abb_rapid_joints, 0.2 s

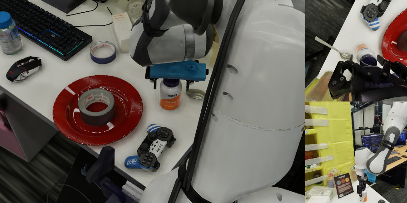R joints 25 20 14 -134 -7 154 13, 399 328 67, 0 0 -100, -51 86 1, 88. Camera -229 -17 875, 53 35 -77, 56 -83 1
MoveAbsJ [25.0,19.7,13.5,-134.1,-7.3,153.9,13.3], vmax, fine, tool0;
g_MoveTo 87.6;

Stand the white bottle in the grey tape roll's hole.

MoveAbsJ [25.8,19.8,13.0,-133.9,-7.8,153.7,14.5], vmax, fine, tool0;
g_MoveTo 87.4;
